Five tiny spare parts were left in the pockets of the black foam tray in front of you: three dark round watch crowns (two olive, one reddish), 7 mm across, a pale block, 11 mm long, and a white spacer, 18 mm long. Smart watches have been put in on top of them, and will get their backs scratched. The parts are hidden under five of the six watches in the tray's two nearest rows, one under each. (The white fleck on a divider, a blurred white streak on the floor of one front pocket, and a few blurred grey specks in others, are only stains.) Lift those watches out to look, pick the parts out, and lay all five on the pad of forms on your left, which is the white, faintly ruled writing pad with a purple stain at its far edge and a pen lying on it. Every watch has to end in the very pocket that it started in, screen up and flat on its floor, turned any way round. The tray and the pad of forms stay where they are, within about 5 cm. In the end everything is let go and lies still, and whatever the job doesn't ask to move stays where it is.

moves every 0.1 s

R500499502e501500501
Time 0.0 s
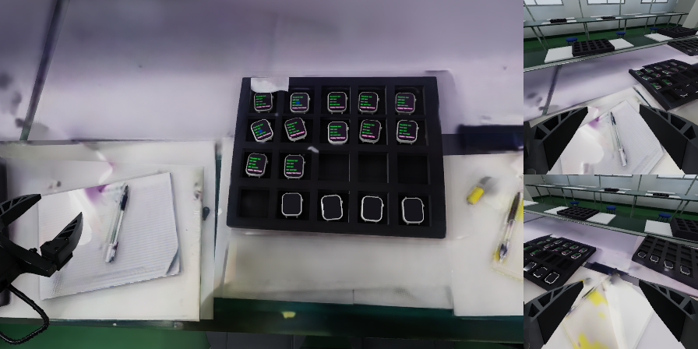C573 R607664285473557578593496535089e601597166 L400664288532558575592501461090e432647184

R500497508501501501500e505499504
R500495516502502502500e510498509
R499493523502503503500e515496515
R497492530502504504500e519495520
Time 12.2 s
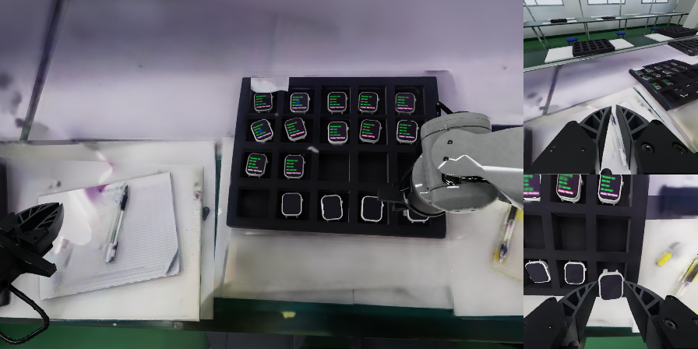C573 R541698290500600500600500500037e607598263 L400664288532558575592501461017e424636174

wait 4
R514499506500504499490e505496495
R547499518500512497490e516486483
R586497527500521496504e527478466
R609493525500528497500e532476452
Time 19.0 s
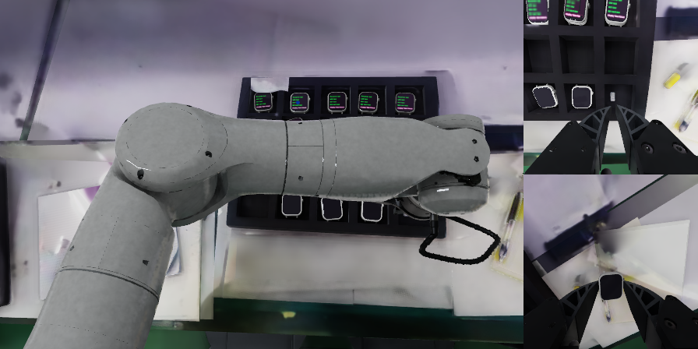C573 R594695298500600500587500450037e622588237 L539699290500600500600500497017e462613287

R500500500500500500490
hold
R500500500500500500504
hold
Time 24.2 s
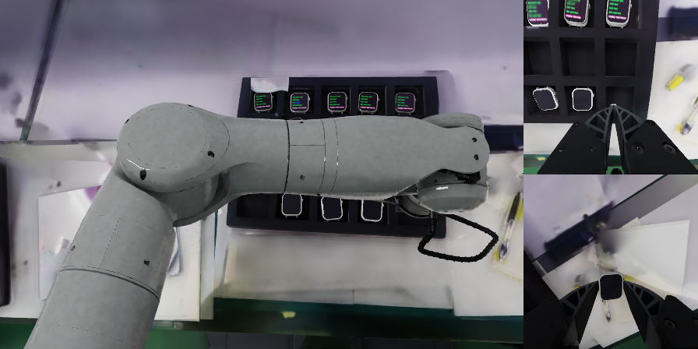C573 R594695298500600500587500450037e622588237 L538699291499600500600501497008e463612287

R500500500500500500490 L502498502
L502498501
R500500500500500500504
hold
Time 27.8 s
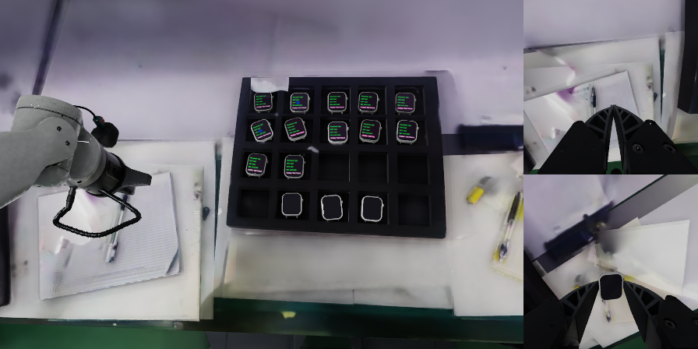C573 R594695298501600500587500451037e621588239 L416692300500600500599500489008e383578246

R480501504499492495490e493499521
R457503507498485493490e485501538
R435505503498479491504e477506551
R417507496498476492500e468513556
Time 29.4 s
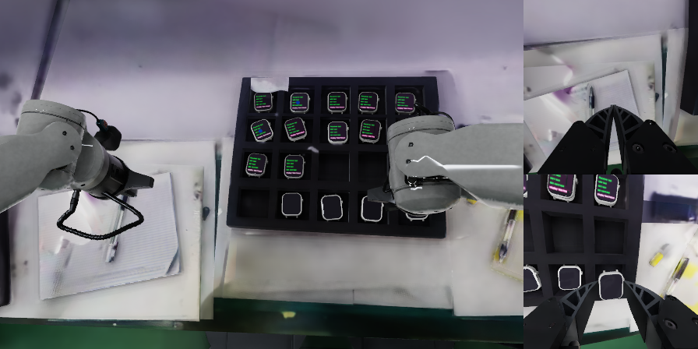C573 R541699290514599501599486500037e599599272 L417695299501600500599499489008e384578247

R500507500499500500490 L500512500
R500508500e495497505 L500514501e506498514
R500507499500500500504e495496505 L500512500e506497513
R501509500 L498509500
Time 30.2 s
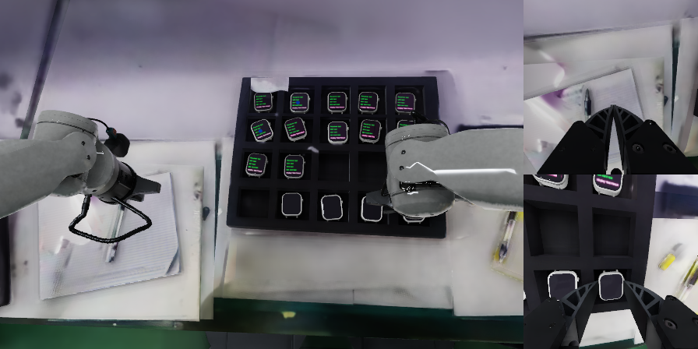C573 R541707290514599501599486500037e597601273 L417702299500600500599500489008e386578253

R500509499500500500490 L500504502
R500504500 L500505502
R499502500500500500504 L500506502
L500507502
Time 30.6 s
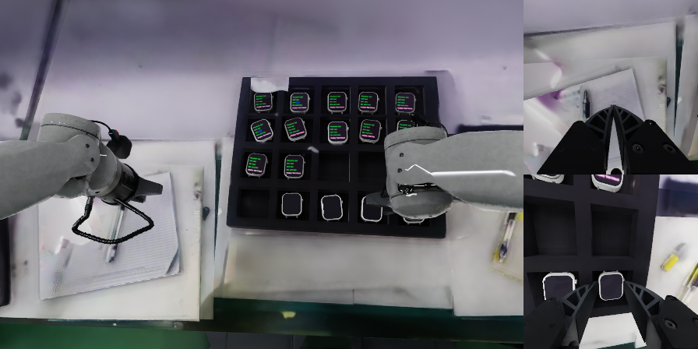C573 R542708290515599501599485500037e596602273 L417704299500600500599500489008e387579255

R499501500500500500490 L500506502
L500505502
R499501500500500500504 L500505502
L500504502
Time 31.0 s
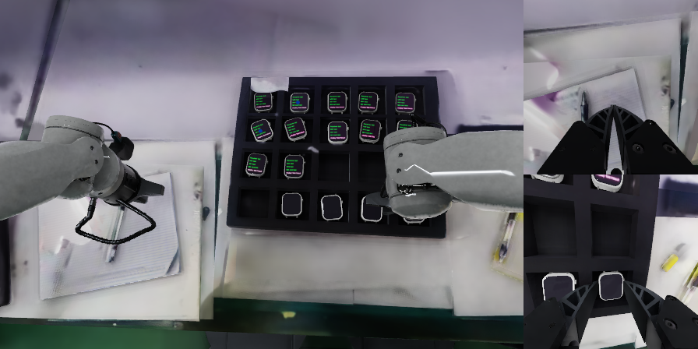C573 R542708290515599501599485500037e596602274 L417706299500600500599500489008e388580256

R499500500500500501490 L500503502
L500503502
R499500500500500501504 L500503502
L500504502
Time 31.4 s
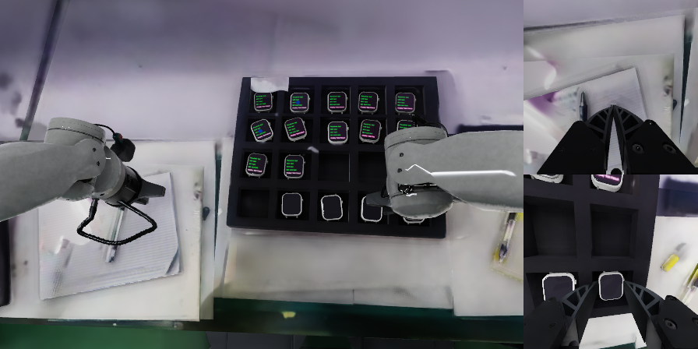C573 R542708290515599501599485499037e596602273 L416708299500600500599500489008e388580257

R499500500500500500490 L500504503
L500504502
R499500500500500500504 L500503502
L500503502
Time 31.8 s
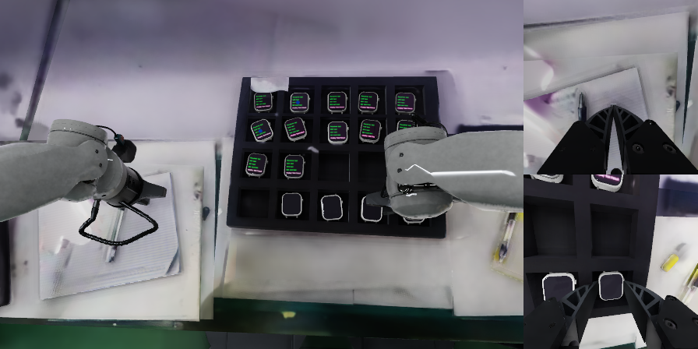C573 R542708290515599501599485499037e596602273 L416709299500600500599500489008e389581258

R499500500500500500490 L500503503
L500504502
R499500500500500500504 L501502502
L501501502
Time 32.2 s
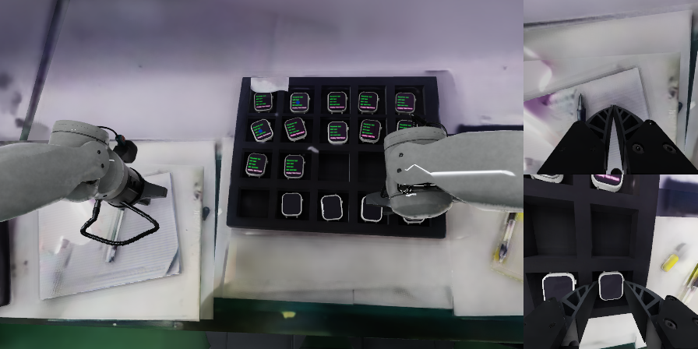C573 R542708290515599501599485500037e596602274 L416710299500600500599500488008e389581259

R499500500500500500490 L501500502
hold
R499500500500500500504
hold
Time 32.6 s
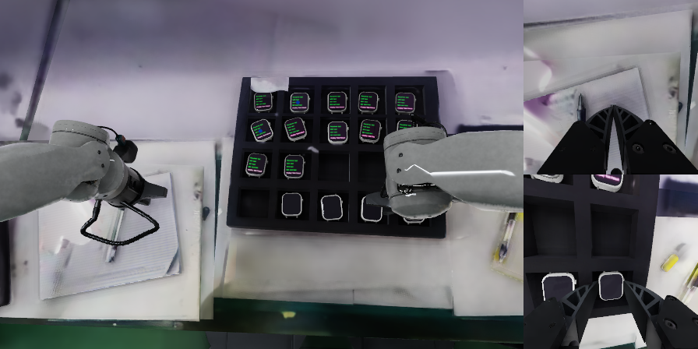C573 R542708290515599501599485500037e596602274 L416710299500600500599500488008e389581259

R499500499500500501490 L500500502
hold
R499500500500500500504
hold
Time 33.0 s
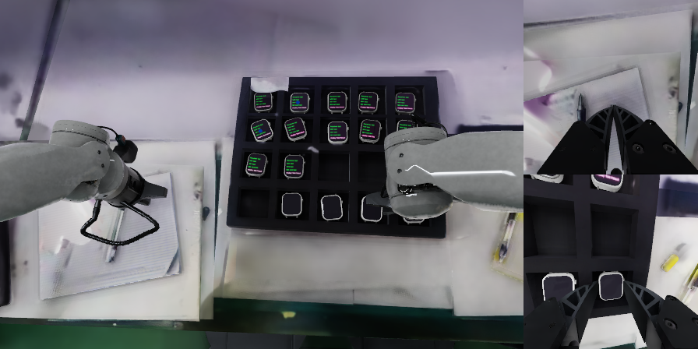C573 R542708290515599501599485500037e596602273 L416710299500600500599500488008e389581259

R499500500499500500490
hold
R499500500500500501504
hold
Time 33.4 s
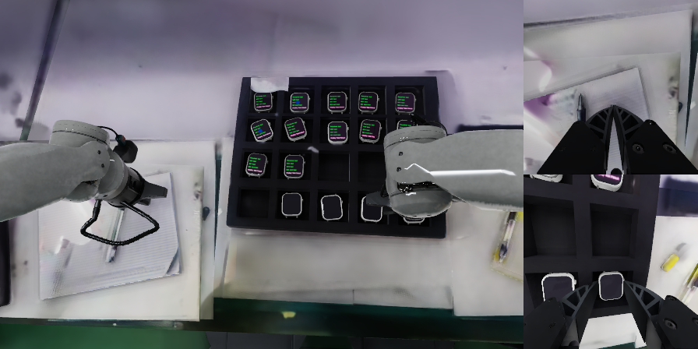C573 R542708290515599500599485499037e596602274 L416710299500600500599500488008e389581259

R499500500500500500514 L501500502500500500510
R499500500500500500506 L501500502500500500510
R498494500 L501494502500500500507
R497489500 L501488501
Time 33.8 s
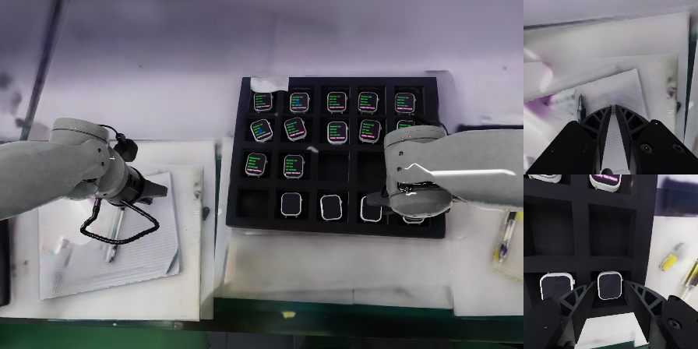C573 R541707290515599500599485500042e596601274 L417709299500600499599500488017e389581258

R498486500 L500485501
R501486501 L500484501
R502486501 L500484501
R502486501 L500484502
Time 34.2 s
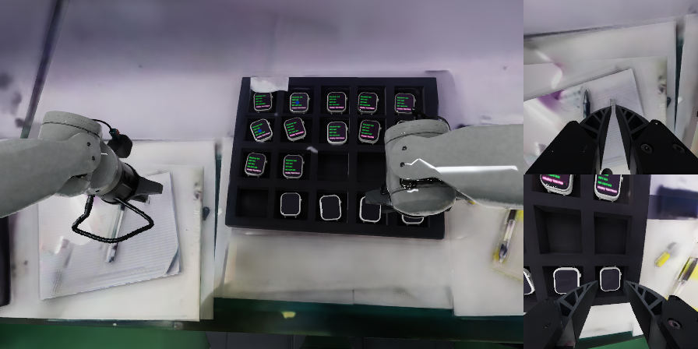C573 R541702290514599500599486500042e597598273 L417703299500600499599500488017e387579255

R502486501 L500484502
R503489501 L500488501
R503494501e500491501 L500494501
R503498501e499493502
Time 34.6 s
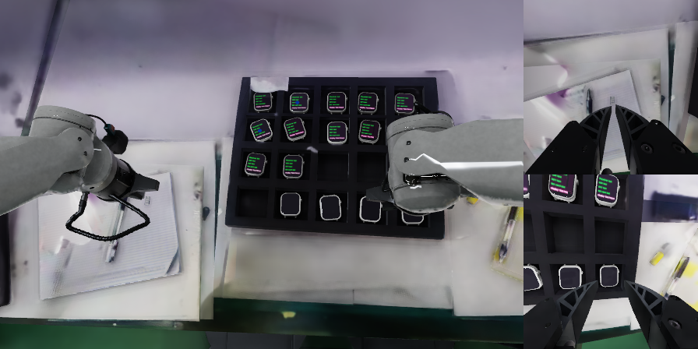C573 R541698290514599500599486500042e598596273 L417699299500600500599500488017e386577252

R503499501
R502500500
hold
R502500500
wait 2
R483500501500504504500e496504503
R448500503501511512500e487513508
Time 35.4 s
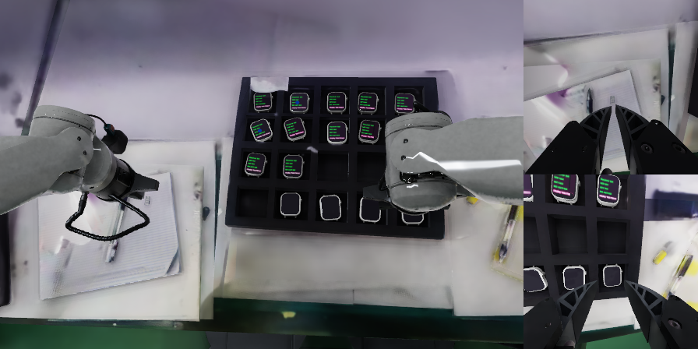C573 R539698290513599500599487497042e597596273 L417699299500600500599500488017e386577252

R438499503501512515500e484516510
R465499501500505508500e491509505
R492499501
hold
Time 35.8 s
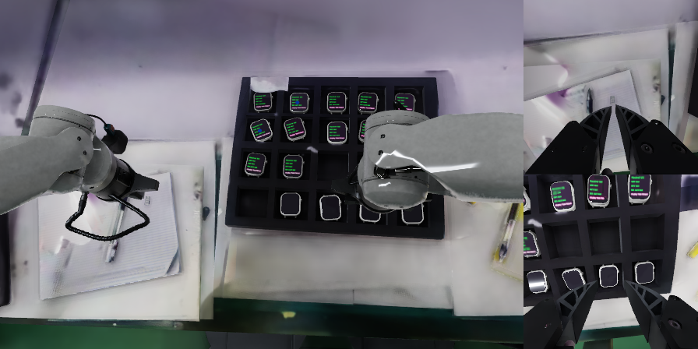C573 R524698291500600500599500487042e593600276 L417699299500600500599500488017e386577252

hold
hold
R498504499
R497508499500499500500
R497508499500498500500
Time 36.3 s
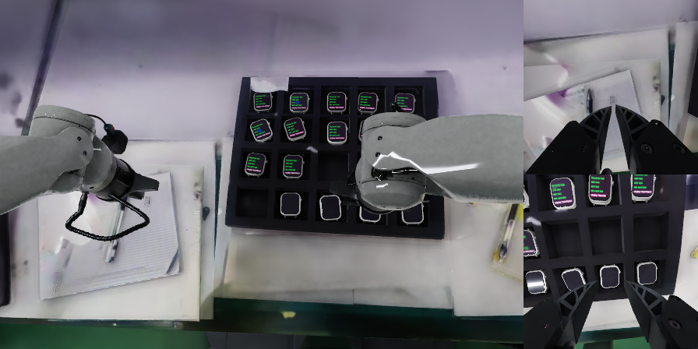C573 R523700291500600500599500488042e593601276 L417699299500600500599500488017e386577252

R499508499
R500508500
R500508500
R499506500e501508497
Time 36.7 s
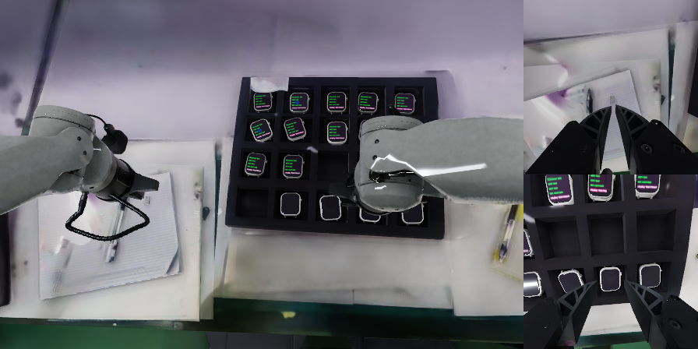C573 R523702291501600500599499488042e592602277 L417699299500600500599500488017e386577252

R499505499e501508497
R500505500
R501505501
R500505500
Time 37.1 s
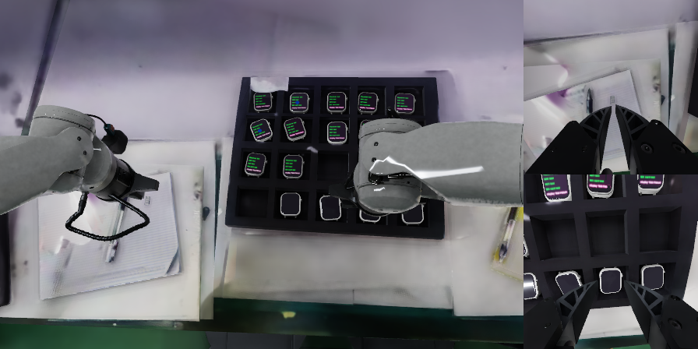C573 R523704291500600500599500488042e592604276 L417699299500600500599500488017e386577252

R500505500
R500505500
R500505500
R500505499
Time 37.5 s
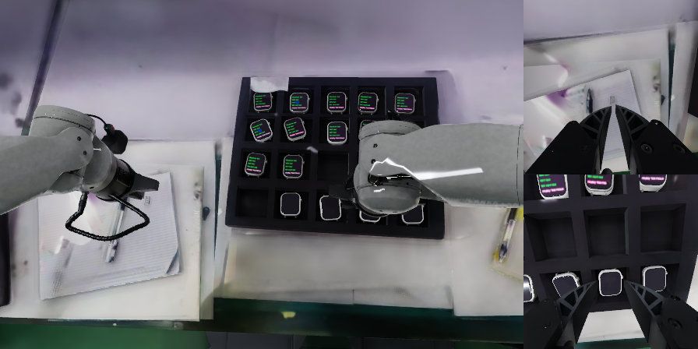C573 R523706291500600500599500488042e591605276 L417699299500600500599500488017e386577252

R499505499
R499505500
R499505500
R499505500
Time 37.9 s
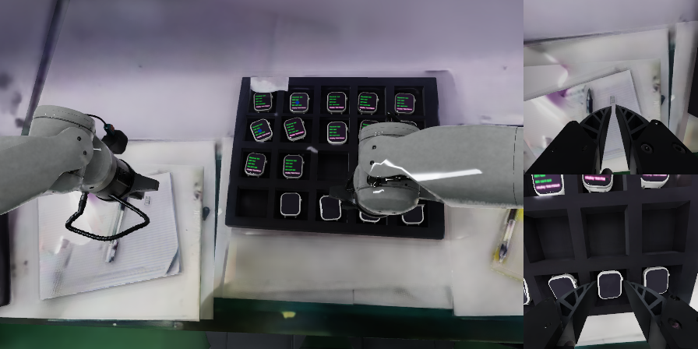C573 R523707291501600500599499488042e591606276 L417699299500600500599500488017e386577252

R499504499
R498503499
R498502499
R498501499
R498501499
R498501499
R498501499
R498501499
R498501499
R498501499
R498501499
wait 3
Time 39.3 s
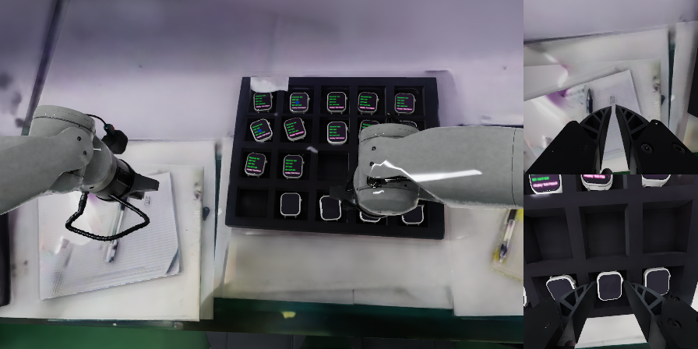C573 R523708291501600500599499488042e591606276 L417699299500600500599500488017e386577252

R498501499500499501488
R498501499500499501488
R500500499500500500493
R500500499500500500494
R500500499500500500493
R500494500
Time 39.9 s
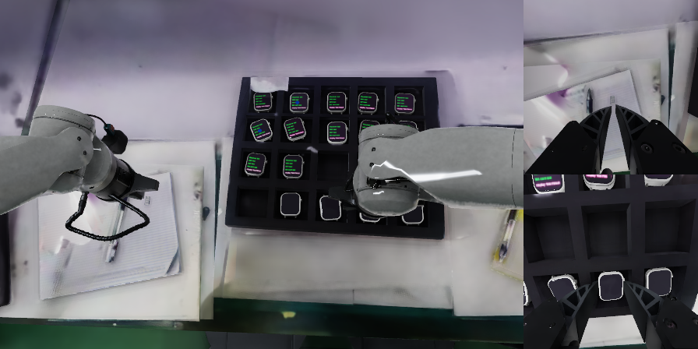C573 R523708291500600500599500489037e591606276 L417699299500600500599500488017e386577252

R500488500500500500504
R501484502
R501483503500500500490
R500483503
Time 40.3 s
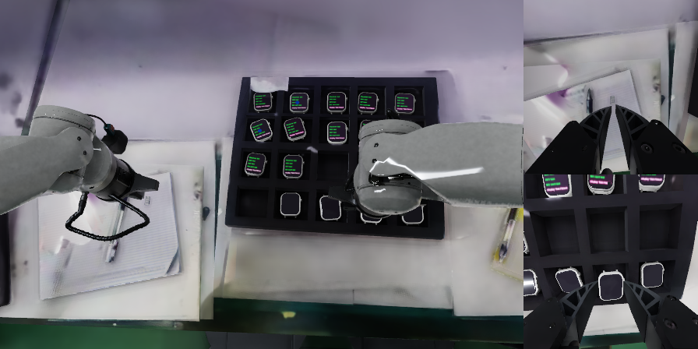C573 R523703290500600499599499489037e592604276 L417699299500600500599500488017e386577252

R500483504501500500504
R500485503
R501491503
R501496503
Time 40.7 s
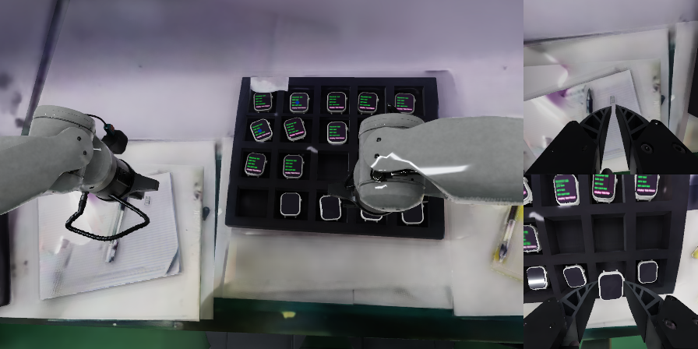C573 R523699290500600500599500490037e593602276 L417699299500600500599500488017e386577252

R501498503
R500498502
R501498502
R501499502
hold
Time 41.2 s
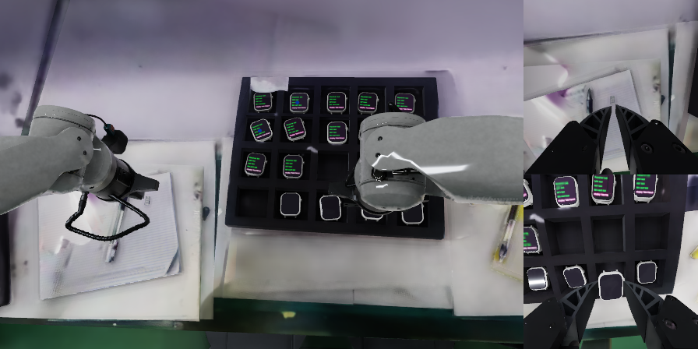C573 R523699291500600500599500490037e594601275 L417699299500600500599500488017e386577252

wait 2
R514500507501502499500e507494496
R550500520501507497500e523480486
R590498529501513495500e540465471
R613494526501519496500e548461455
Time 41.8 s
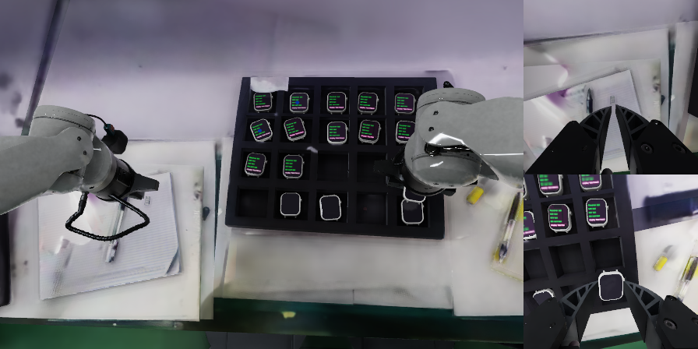C573 R547697299504600501597496478037e603593268 L417699299500600500599500488017e386577252

R608491512500522500500e546467446
R584492499499520504500e536479448
R549495495499513504500e522490464
R519499496500506502500e508497484
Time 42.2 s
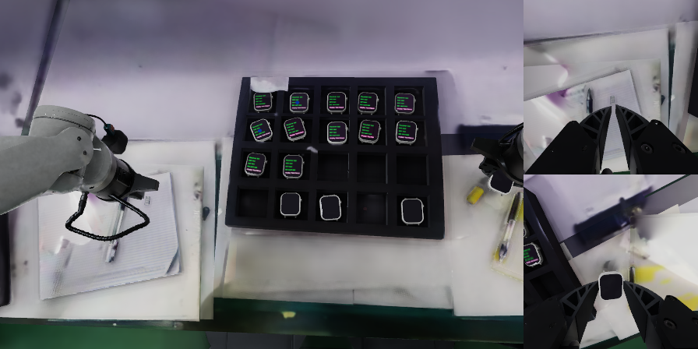C573 R575694300500600500590500456037e616584251 L417699299500600500599500488017e386577252

R504500498
hold
hold
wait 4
L501500502e501500501
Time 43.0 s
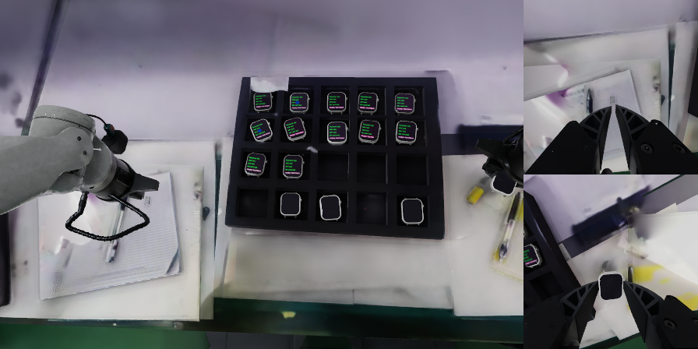C573 R576695299500600500590500456037e617584250 L417699299500600500599500488017e386577253

L503498508501503502500e505498509
L508496515501508504500e511495519
L517494523501512506500e518494529
L527494527500515507500e525495537
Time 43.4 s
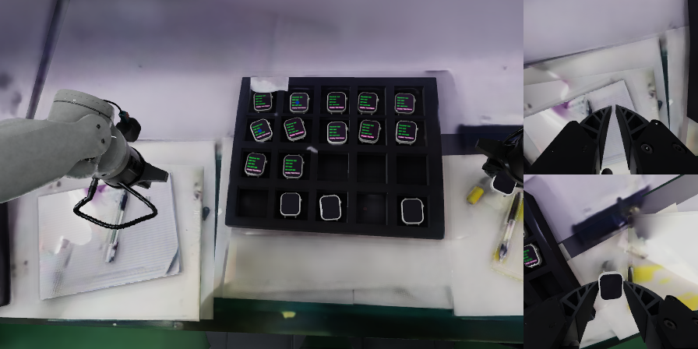C573 R576695299500600500590500456037e617584250 L421697306494600501597506477017e392576260

L540495528500517506500e533497543
L554498527500520506500e540500545
L569501522500522505500e547505546
L584505514499523502500e553509544
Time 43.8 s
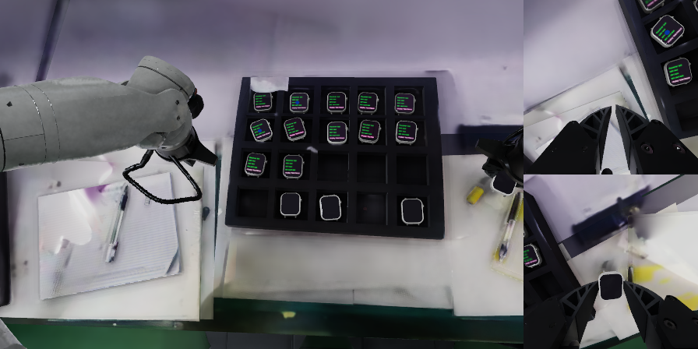C573 R576695299500600500590500456037e617584250 L444696316487599504586513452017e408576277

L594507502498523500500e557513539
L601508490498524499500e560517533
L604509477497523497500e561520527
L602508467496521495500e559521520
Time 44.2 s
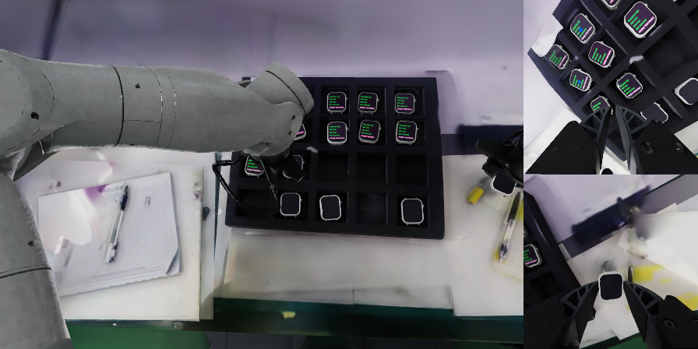C573 R576695299500600500590500456037e617584250 L483699312491599505567510427017e431582289

L595505460496519495500e555521513
L584503457496517495500e549520507
L570501458496514495500e541517503
L551499466497510496500e530512501
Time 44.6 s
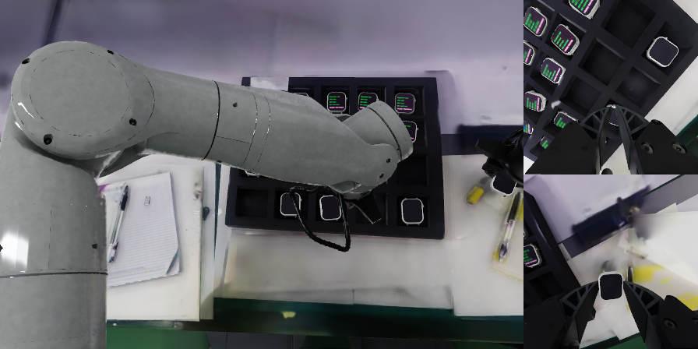C573 R576695299500600500590500456037e617584250 L512699298497600502552503414017e448589292

L530499478498505497500e518507500
L513500491e507503500
L504500498
L502500500
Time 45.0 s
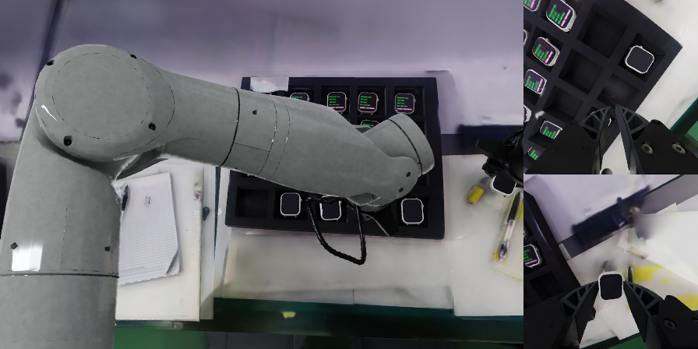C573 R576695299500600500590500456037e617584250 L519699292500600500548500412017e452591292

L502500499
L502500499
L502500499
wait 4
L502504501
L504508502
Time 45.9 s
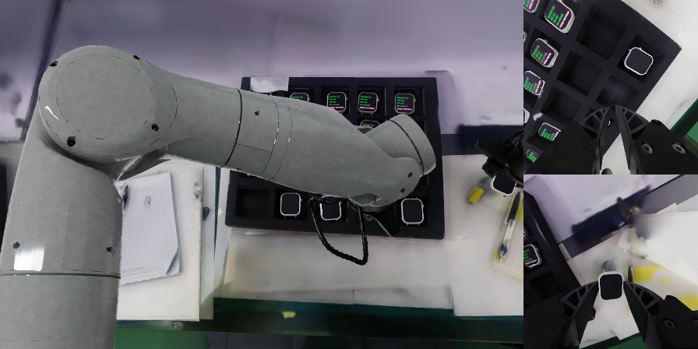C573 R576695299500600500590500456037e617584250 L520700292500600500548500412017e453591292

L503508501
L501508500e511494500
L500508501e512492500
L499506504
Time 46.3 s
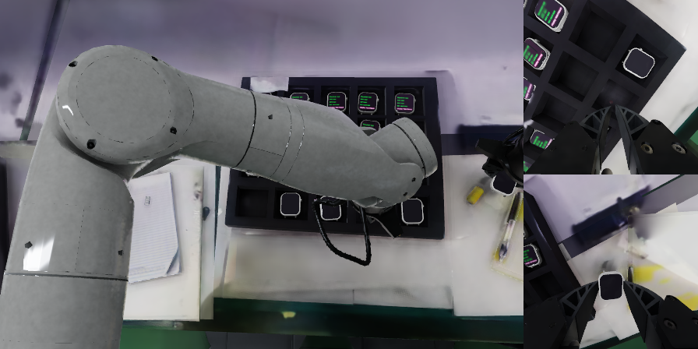C573 R576695299500600500590500456037e617584250 L521703292500600500548500412017e456591292

L499504503
L499505501
L499506500e507496499
L499506500e509494499
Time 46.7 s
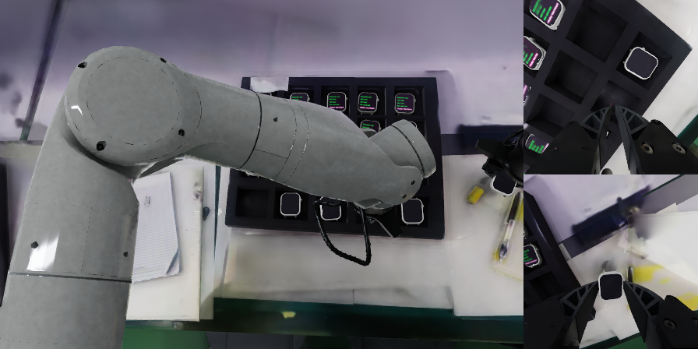C573 R576695299500600500590500456037e617584250 L521705292501600500548499412017e458591292

L498504502
L499504502
L499504501
L499505501
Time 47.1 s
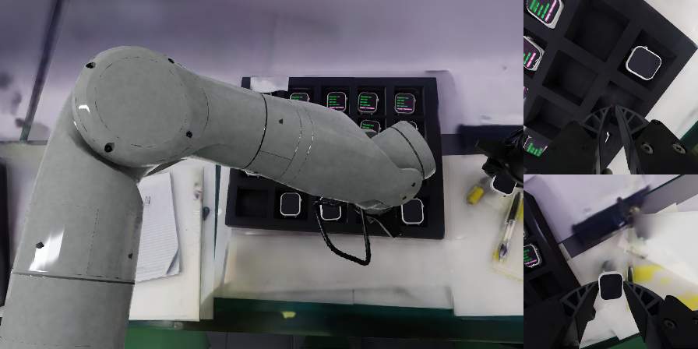C573 R576695299500600500590500456037e617584250 L521707293500600500548500412017e459590292

L499505501e506496499
L499505500e507495499
L498503502
L498503502
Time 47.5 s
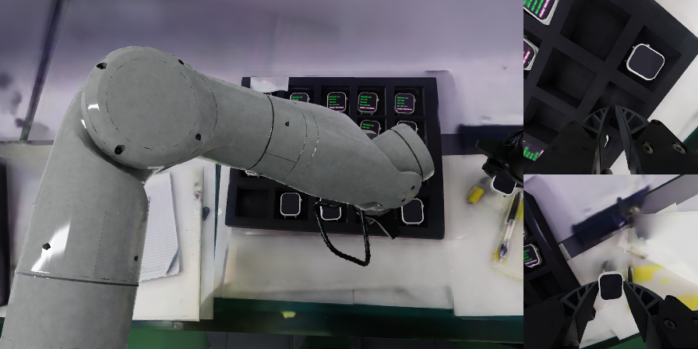C573 R576695299500600500590500456037e617584250 L521708292500600500548500412017e461590292

L499504501
L499505500
L499505500
L499504501e505497499
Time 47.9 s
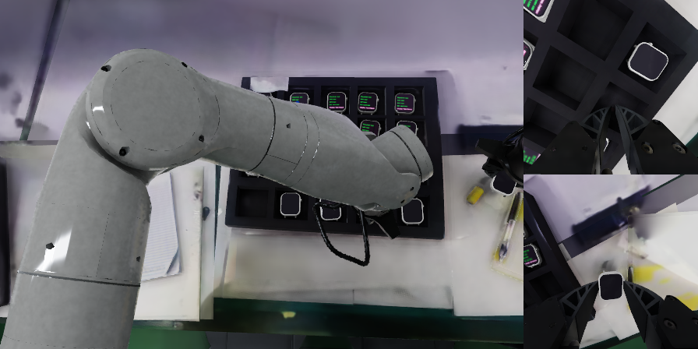C573 R576695299500600500590500456037e617584250 L521710292500600500548500412017e462591291

L499502501e505496499
L498501502
L499501502
L499501501
L499500501
L499500502
L499501502
L499501501
L499500501
hold
L499500501
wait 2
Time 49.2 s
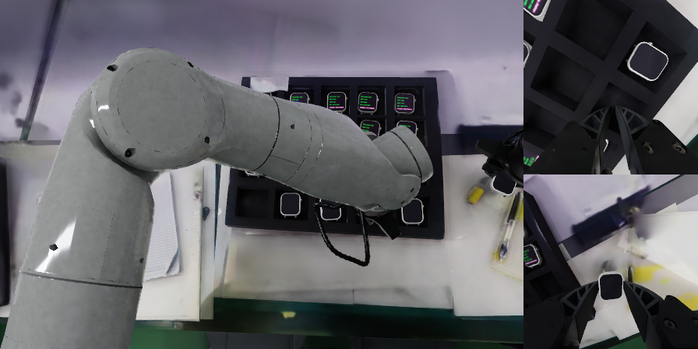C573 R576695299500600500590500456037e617584250 L521710292500600500548500412017e463590291

L499500501500500500489
L499500501500500500489
L499500500500500500495
hold
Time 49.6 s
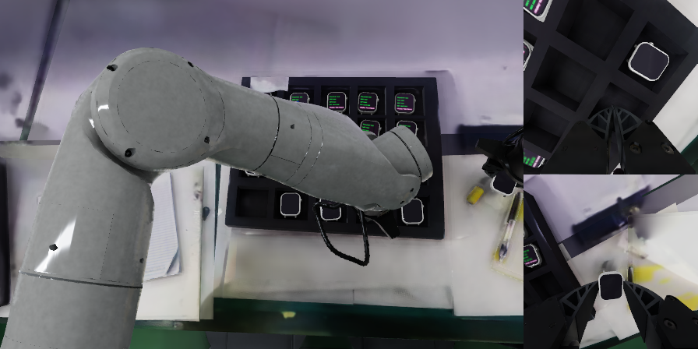C573 R576695299500600500590500456037e617584250 L521710293500600500548500412006e463589291

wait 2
L499494500500501500506
L499488500
L501485500
L502484500
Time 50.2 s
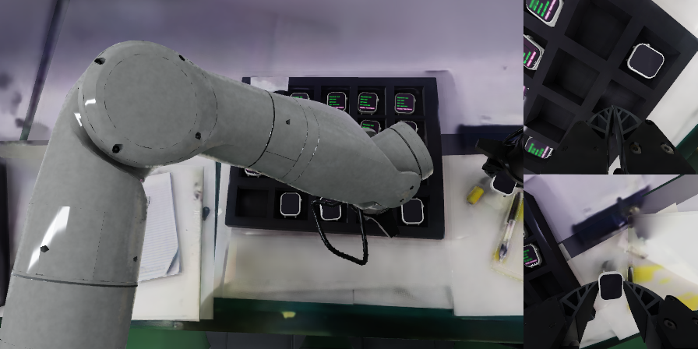C573 R576695299500600500590500456037e617584250 L520706293500600500547500412006e462587291

L502483500
L502483500
L502483499e502483498
L501486499e504484498
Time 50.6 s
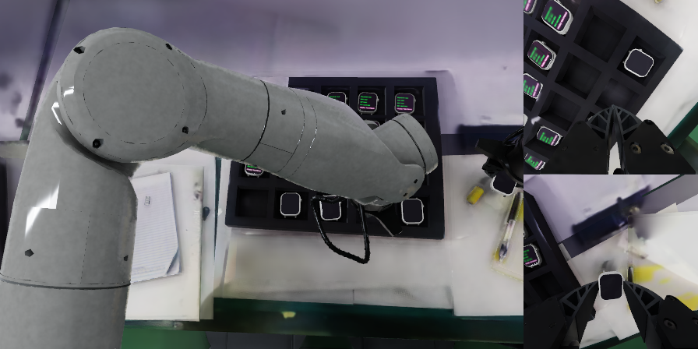C573 R576695299500600500590500456037e617584250 L520700293500600500548500412006e461582291

L501493501
L502498499
L502499498
L502499498
L502499498
L502500498
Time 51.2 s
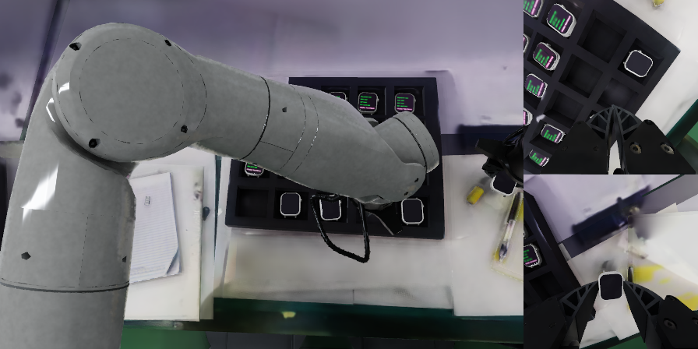C573 R576695299500600500590500456037e617584250 L520699293500600500547500412006e461580291

L502500499
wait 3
L491500506500498501500e496498500
L465502522502493503500e484491501
L428503542505486506500e466482501
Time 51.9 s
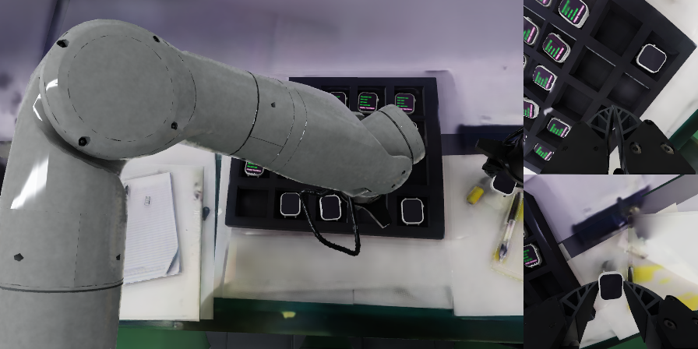C573 R576695299500600500590500456037e617584250 L512700298498600502553503415006e457577291

L394500553506480507500e449475498
L371495549505476507500e437470491
L357491535504472506500e429468482
L359489512503469503500e426471473
